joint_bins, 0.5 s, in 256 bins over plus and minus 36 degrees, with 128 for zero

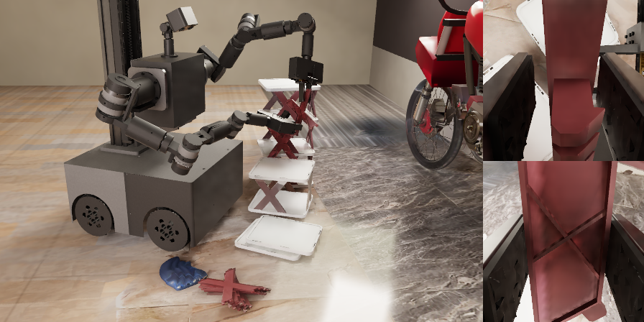R joints 153 -102 5 68 7 -27 -118, 484 175 440, 53 80 -27, 82 -57 -7, 31. L joints -52 107 115 -46 130 98 34, 508 203 548, 8 -36 -93, -53 -80 27, 26. Camera 946 -1667 973, -34 88 -34, 93 36 0

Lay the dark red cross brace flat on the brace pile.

128 128 128 128 128 128 128 0 109 120 129 128 134 148 128 153
